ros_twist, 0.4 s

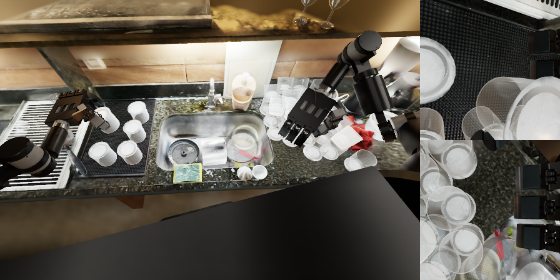R 334 -486 178, 14 -39 -91, -11 -92 38, 33, tips -112 -66 130, -102 -103 129, -78 -122 129, -56 -142 123. L 617 304 170, -7 -21 -98, 84 52 -17, 56, tips -107 54 139, -133 142 132, -94 144 134, -66 157 127. Base. Head -14 57. Camera 40 -17 769, 53 -13 -84, -24 -97 0

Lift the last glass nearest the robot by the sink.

right_twist: {linear: {x: -0.016, y: -0.049, z: -0.029}, angular: {x: 0.01, y: -0.01, z: 0.14}}
right_gripper: {position: 0.032}
right_thumb: {thumb_x: 0.000, thumb_y: 0.000, thumb_z: 0.000}
right_index: {index_x: 0.000, index_y: 0.000, index_z: 0.000}
right_middle: {middle_x: 0.000, middle_y: 0.000, middle_z: 0.000}
right_ring: {ring_x: 0.000, ring_y: 0.000, ring_z: 0.000}
left_twist: {linear: {x: 0.023, y: 0.035, z: -0.037}, angular: {x: 0.17, y: -0.01, z: 0.05}}
left_gripper: {position: 0.054}
left_thumb: {thumb_x: 0.000, thumb_y: 0.000, thumb_z: 0.000}
left_index: {index_x: 0.000, index_y: 0.000, index_z: 0.000}
left_middle: {middle_x: 0.000, middle_y: 0.000, middle_z: 0.000}
left_ring: {ring_x: 0.000, ring_y: 0.000, ring_z: 0.000}
cmd_vel: {linear: {x: 0.000, y: 0.000}, angular: {z: 0.000}}
head: {pan: 0.00, tilt: 0.00}
